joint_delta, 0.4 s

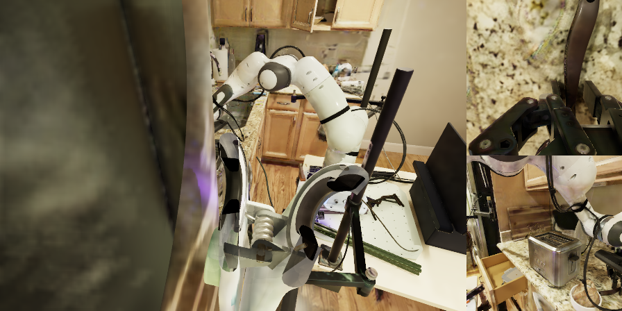R joints -12 46 -1 -91 2 136 -3, 673 -148 14, -2 1 -100, 20 98 1, 32. Camera 118 853 759, 30 -77 -57, -93 -36 0

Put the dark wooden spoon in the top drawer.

R501505500501498517496468
